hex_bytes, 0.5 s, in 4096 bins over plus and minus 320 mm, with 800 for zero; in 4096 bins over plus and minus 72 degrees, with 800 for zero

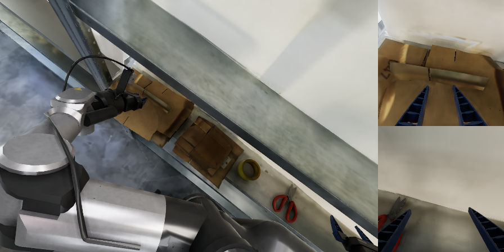R 726 611 -132, 31 60 73, 93 -2 -37, 101. L -92 637 362, 46 64 62, 88 -22 -42, 41. Camera 735, 17 92 35, 98 -18 0

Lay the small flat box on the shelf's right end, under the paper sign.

80080080080080080000065E7CE5BE73E9A732F964
